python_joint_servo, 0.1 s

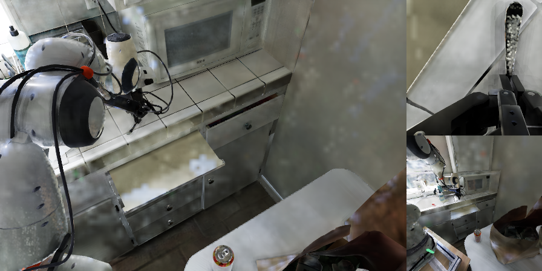R joints 16 23 1 -111 -1 133 18, 587 188 25, -2 1 -100, 1 100 1, 5. Camera -29 -332 880, 58 24 -78, 39 -92 0
arm.servo_j([0.287, 0.401, 0.023, -1.936, -0.021, 2.325, 0.321])
arm.gripper.move(0.005)

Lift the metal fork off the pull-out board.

arm.servo_j([0.310, 0.446, 0.005, -1.898, -0.024, 2.336, 0.341])
arm.gripper.move(0.000)
